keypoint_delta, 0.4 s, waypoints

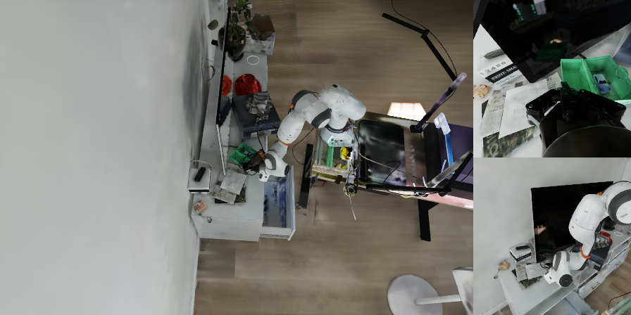R 36 1751 961, -75 52 40, 57 21 79, 3. Camera 2320, 0 87 50, 100 0 0

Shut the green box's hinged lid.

R516479524486481487480493473
